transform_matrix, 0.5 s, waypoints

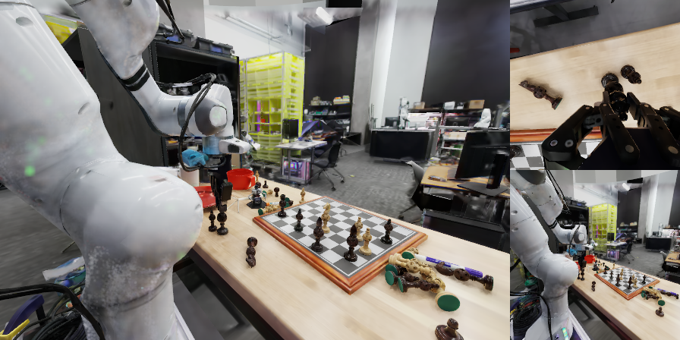R 286 218 93, -1 0 -100, 21 98 0, 27. Camera -33 -309 361, 64 73 -25, 75 -66 -1
matrix: -0.977 0.214 -0.011 0.286 0.214 0.977 -0.002 0.218 0.010 -0.004 -1.000 0.093; gripper: 0.027

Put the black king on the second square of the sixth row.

matrix: -0.977 0.213 -0.008 0.319 0.213 0.977 -0.002 0.210 0.007 -0.004 -1.000 0.148; gripper: 0.000
